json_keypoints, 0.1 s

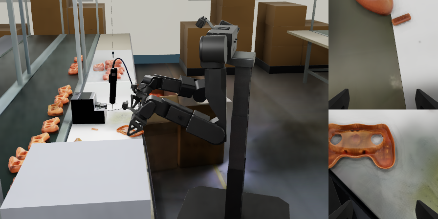R 551 -7 91, 28 57 -77, 90 -43 0, 61. L 477 287 92, 58 15 -80, 24 -97 -1, 65. Base. Camera -121 1827 797, 25 -90 -34, -96 -27 0
{"right": {"points": [517.5, -75.4, 183.3, 514.6, 10.7, 90.4, 587.3, -24.5, 90.7]}, "left": {"points": [407.7, 268.8, 188.4, 487.3, 245.8, 91.6, 466.5, 328.7, 92.5]}, "base": [0.0, 0.0, 0.000]}

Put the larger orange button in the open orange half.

{"right": {"points": [517.4, -75.3, 183.4, 514.7, 10.6, 90.5, 587.1, -24.5, 90.8]}, "left": {"points": [431.4, 267.3, 187.8, 510.3, 248.7, 89.5, 483.9, 330.2, 90.3]}, "base": [0.1, 0.0, 0.000]}
